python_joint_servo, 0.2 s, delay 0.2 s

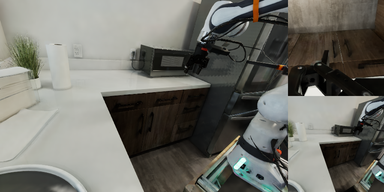R joints -3 -37 2 -147 4 119 9, 394 2 233, 14 3 -99, 22 97 6, 88. Camera -20 673 398, 70 -58 -42, -59 -80 13
arm.servo_j([-0.055, -0.645, 0.032, -2.570, 0.074, 2.082, 0.157])
arm.gripper.move(0.088)

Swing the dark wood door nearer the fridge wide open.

arm.servo_j([0.033, -0.283, -0.042, -2.392, 0.403, 2.293, -0.153])
